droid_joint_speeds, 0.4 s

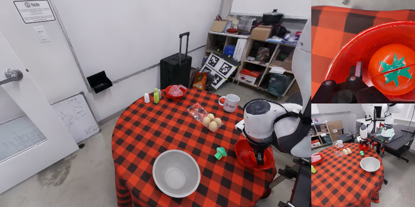R joints 1 41 -19 -144 -43 170 4, 307 -143 29, -27 -27 -93, -44 89 -13, 72. Camera 365 443 674, 58 -51 -63, -69 -73 -5

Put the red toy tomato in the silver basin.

[0.00, 0.00, 0.00, 0.00, 0.01, 0.00, 0.01, 0.64]
